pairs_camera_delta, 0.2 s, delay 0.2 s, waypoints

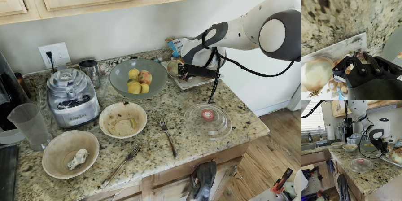R 175 -124 1123, -29 47 83, -96 -12 -27, 35. Camera 741, 0 -72 -69

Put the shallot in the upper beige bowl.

position x=-2 y=+1 z=+1 rotation rx=+0.1 ry=-0.2 rz=+0.1 grip=-35
